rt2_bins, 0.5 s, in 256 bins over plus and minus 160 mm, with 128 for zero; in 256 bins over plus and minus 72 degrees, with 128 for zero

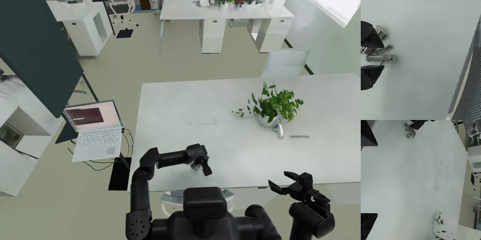R 272 -449 272, 75 31 -59, 39 -92 0, 108. L 456 -40 52, 21 6 -97, -29 96 0, 31. Camera -95 66 1234, 64 0 -77, -4 -100 -3

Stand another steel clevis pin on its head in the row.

0 128 128 128 128 128 128 0 128 128 107 128 128 128 198
